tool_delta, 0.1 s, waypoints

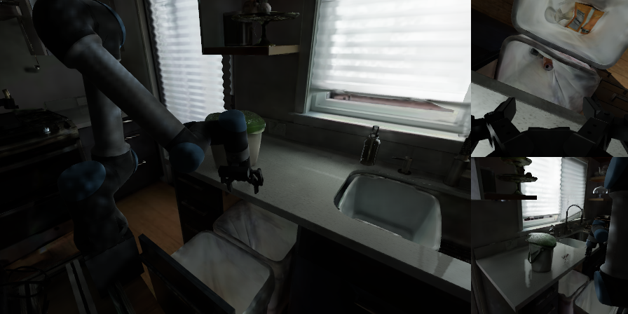R 17 475 689, 11 98 18, -97 6 24, 85. Camera 543, -1 44 90, 100 2 0

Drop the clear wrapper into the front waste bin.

R460506463495507445501
